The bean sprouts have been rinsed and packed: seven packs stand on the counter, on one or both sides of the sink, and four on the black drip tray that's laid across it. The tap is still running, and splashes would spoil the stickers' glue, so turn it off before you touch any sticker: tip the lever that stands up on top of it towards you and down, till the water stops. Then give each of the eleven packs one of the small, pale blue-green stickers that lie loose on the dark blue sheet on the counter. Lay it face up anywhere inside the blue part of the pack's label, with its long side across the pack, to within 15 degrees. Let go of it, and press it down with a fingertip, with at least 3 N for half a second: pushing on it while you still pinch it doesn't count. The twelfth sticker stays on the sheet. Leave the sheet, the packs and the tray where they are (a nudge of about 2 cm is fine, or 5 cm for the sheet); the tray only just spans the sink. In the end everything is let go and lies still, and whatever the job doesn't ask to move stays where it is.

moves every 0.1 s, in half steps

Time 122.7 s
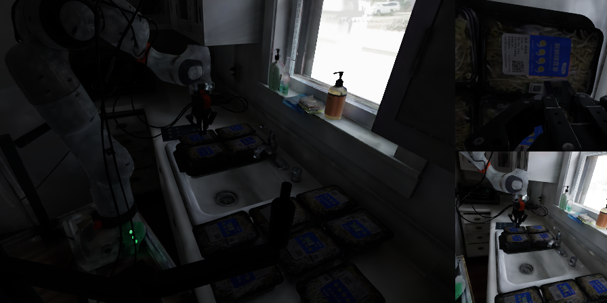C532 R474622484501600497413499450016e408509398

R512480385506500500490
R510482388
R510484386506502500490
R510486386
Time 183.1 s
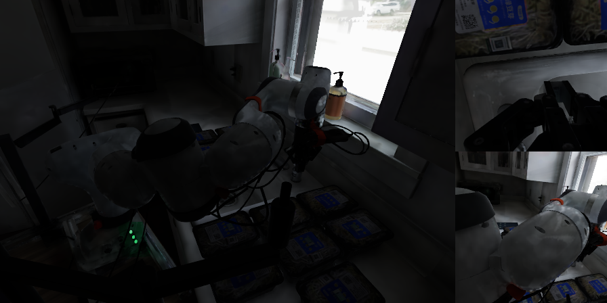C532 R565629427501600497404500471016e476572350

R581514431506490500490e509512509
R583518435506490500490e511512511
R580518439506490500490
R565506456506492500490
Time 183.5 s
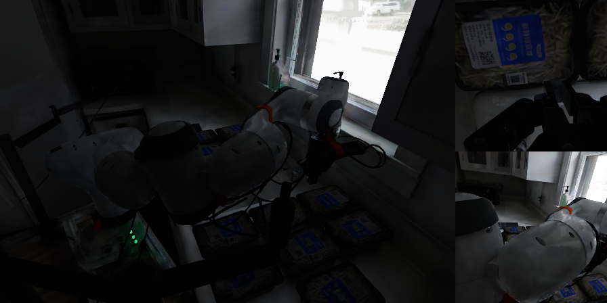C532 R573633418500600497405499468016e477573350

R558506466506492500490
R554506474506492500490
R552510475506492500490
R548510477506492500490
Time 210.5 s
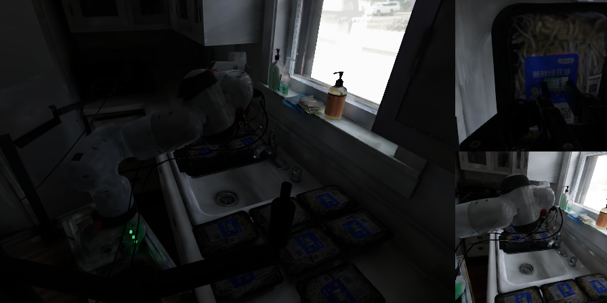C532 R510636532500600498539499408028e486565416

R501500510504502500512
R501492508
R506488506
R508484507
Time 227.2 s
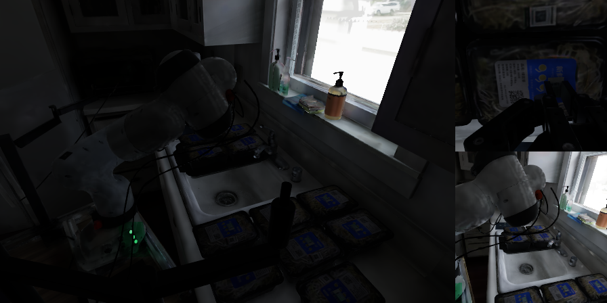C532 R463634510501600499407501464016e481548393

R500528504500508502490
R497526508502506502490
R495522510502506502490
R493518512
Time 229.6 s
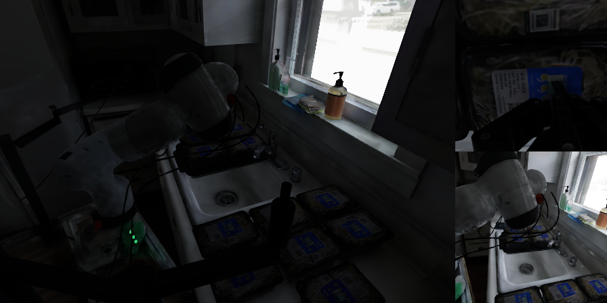C532 R464639509501600499406500465000e482550393

R498516506
R498516506
R498516506
R498516506
R498516506
R498516506
R496516506
R496516504
R496516504
R496516504
R496498506
R496480506500500500500
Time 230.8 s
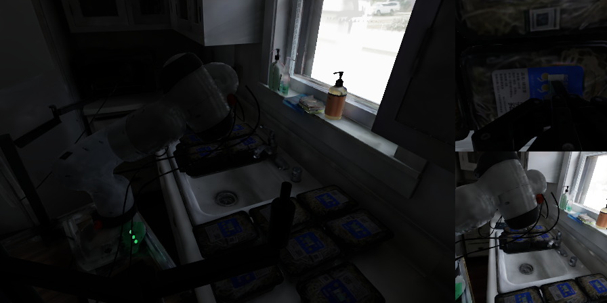C532 R464639510501600499406501466000e482550394

R488470523500500500514
R479462539500500500506
R470458560498502500512
R463460574
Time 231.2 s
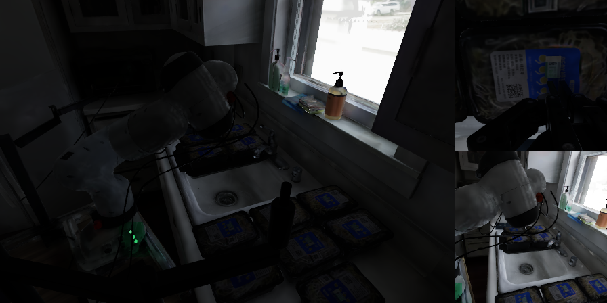C532 R461636515501600502406502465013e482550398

R458466583496502502516
R460476588494502500509
R466484582492504499506
R468492582492504499509
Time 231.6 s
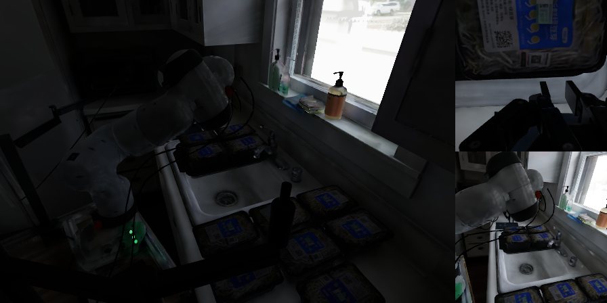C532 R453634528500600503407501464027e481550410

R470494582492504499509
R473496580492504499506
R471500580492504499505
R469506580492506499505
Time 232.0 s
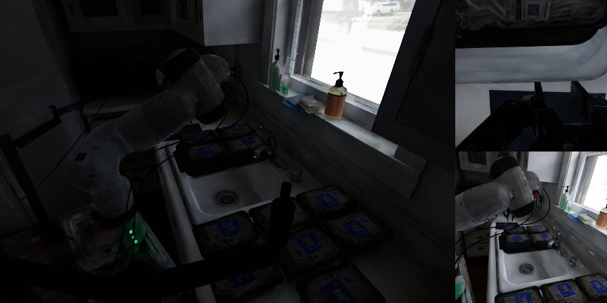C532 R448636539500600503407501464036e479552422

R467508578492506499500
R465514578492504499500
R465518580492504501500
R465522578494504502500
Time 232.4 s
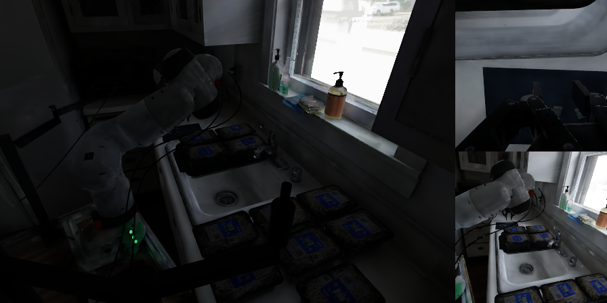C532 R442639552502600502407503464040e473554436

R463528578494504504500
R463534578494504504500
R465536576494504502500
R465542576494504502500
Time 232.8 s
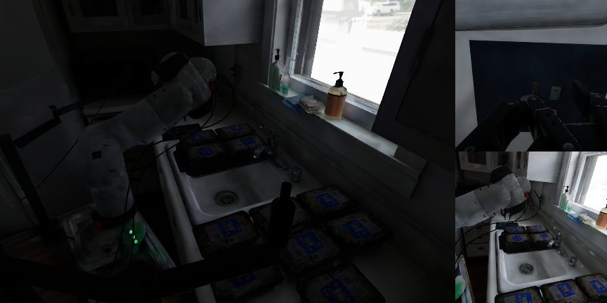C532 R436643562501600502407502464040e468558446

R465546578494504502500
R467546576494502502500
R469548570494502500500
R474548560
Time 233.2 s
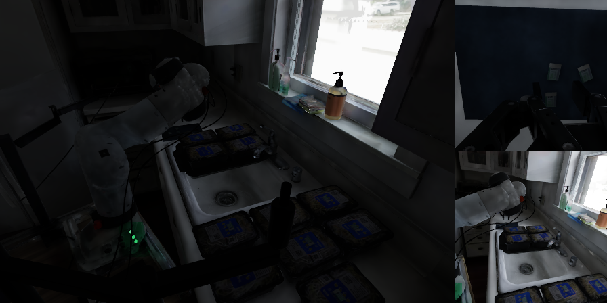C532 R430651574501600502406501465040e460566457

R481544551
R485538541
R492530534
R496520524
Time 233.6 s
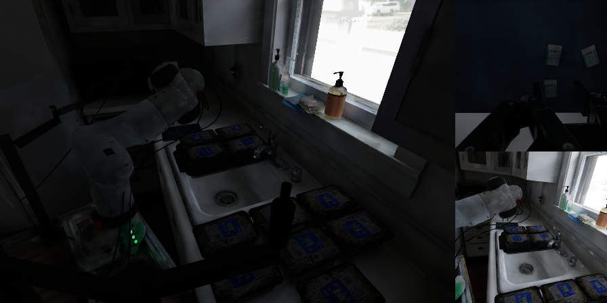C532 R426656580501600502406501466040e454571463

R499518516
R501518512
R501520508
R499520508
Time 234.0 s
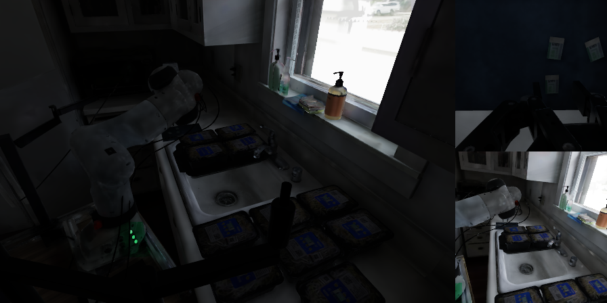C532 R426658582501600501406501467040e452574465

R497522508
R497522508
R500518506
R502512502
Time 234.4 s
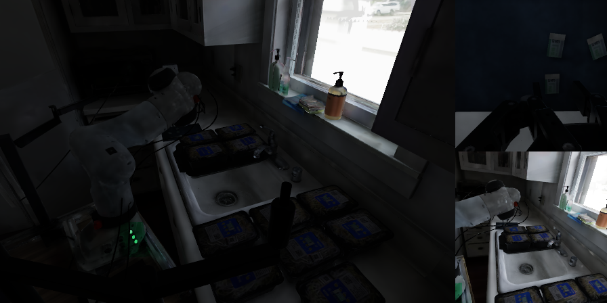C532 R425661583501600501406501467040e451575466

R504508500
R504504500
R504504500
R502504500
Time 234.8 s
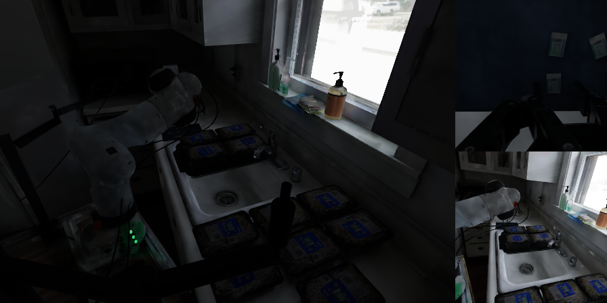C532 R425661583501600501406501466040e450576467

R500504498
R498504498
hold
hold
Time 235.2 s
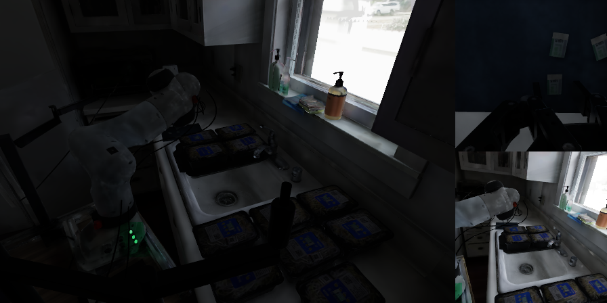C532 R425662583502600499406501465040e449576467

hold
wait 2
R498498498
R498498498
hold
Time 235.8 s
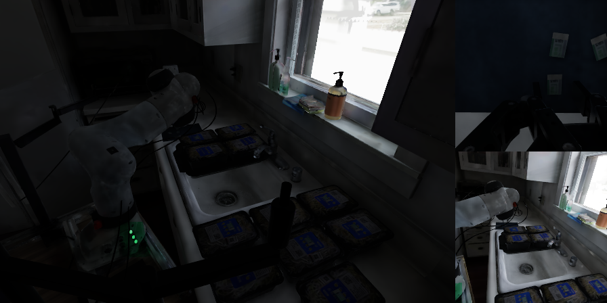C532 R425662583501600499406501465040e449577467

hold
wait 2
R502506500
R502514502
R502518502
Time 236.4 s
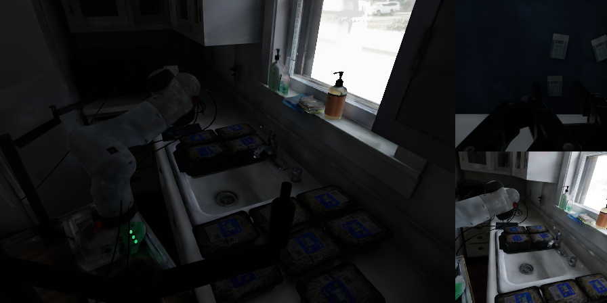C532 R426662583501600499406501465040e449577467

R498520504
R496518506
R495516508
R495512510
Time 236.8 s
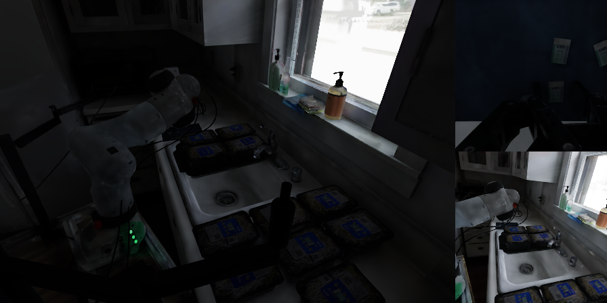C532 R426664582501600498406500465040e449578468

R497512510
R497514510
R495516510
R495516510504500502500
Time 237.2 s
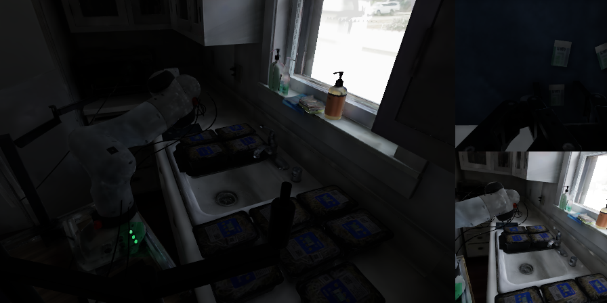C532 R426666582501600497406500466040e449578468

R495518510
R495518510
R495518510
R495518510504500502460
R495516510504500502460
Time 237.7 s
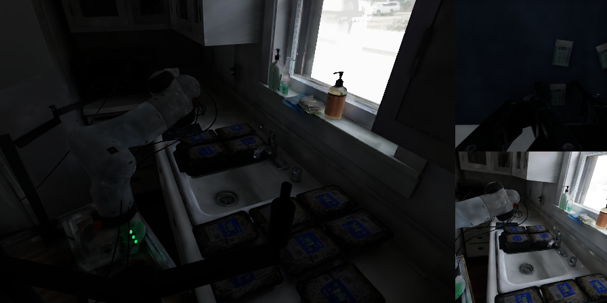C532 R426665582501600497406500466035e449578468

R496502506504500500465
R496490500502500500475
R505474488502498500484
R517458479500498498484
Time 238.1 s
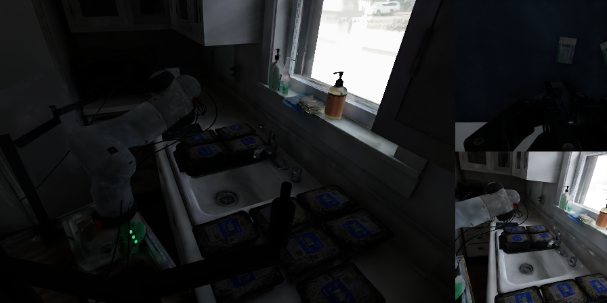C532 R427665583501600499406500466016e450578467

R534440464498498498484
R547424451
R567408428494496494490
R580400411494496494490
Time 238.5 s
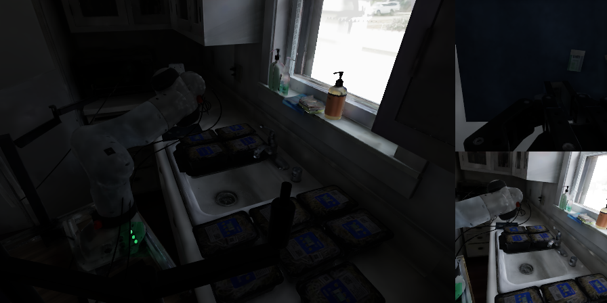C532 R434658580500600499406499466016e455574463

R580406407493496491490
R574418407493496491490
R564430412493494491490
R560438414495494492490
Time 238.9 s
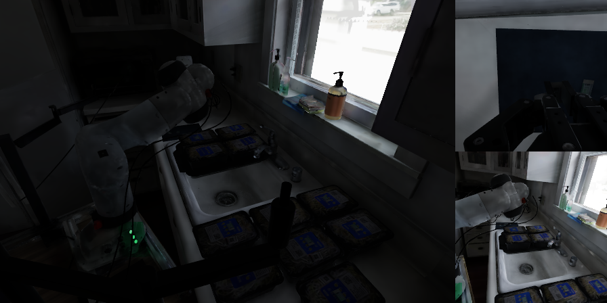C532 R447648570501600497406500465016e464566454

R558440416495494492490
R560442416495496492490
R564442414495496492490
R564444414495496492490
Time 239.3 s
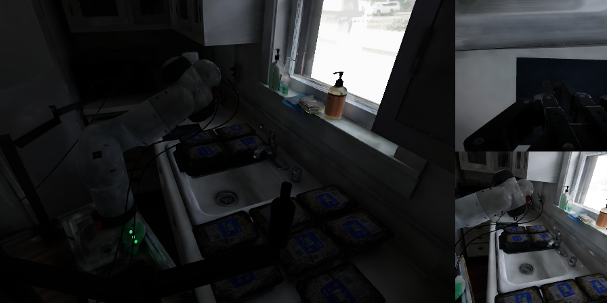C532 R457642562502600495407500464016e469562446

R564444416495496492490
R564446414493496489490
R564448414493496489490
R562450416493496489490
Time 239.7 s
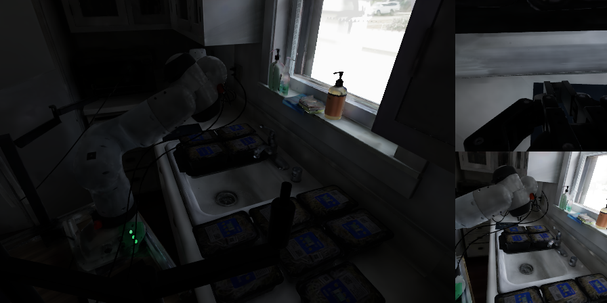C532 R466638554503600494407500464016e473558439

R564452416495496490490
R566454416495496492490
R564456416495496492490
R566458414493496491490
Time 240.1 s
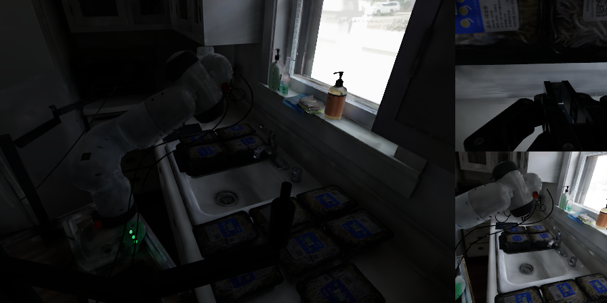C532 R479634544504600492407501463016e477554429

R566460414493496489490
R564460416493496489490
R564462416495496490490
R564464416495496490490
